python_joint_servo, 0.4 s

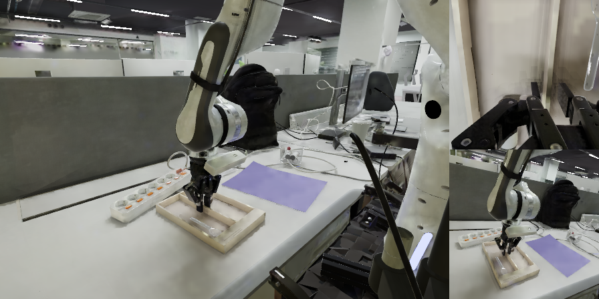R joints 26 33 -8 -131 18 164 -5, 498 135 23, 0 0 -100, -11 99 1, 28. Camera -6 516 407, 70 -65 -31, -68 -73 0
arm.servo_j([0.445, 0.574, -0.136, -2.279, 0.308, 2.855, -0.091])
arm.gripper.move(0.028)

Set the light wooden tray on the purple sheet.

arm.servo_j([0.448, 0.571, -0.139, -2.280, 0.308, 2.855, -0.091])
arm.gripper.move(0.000)
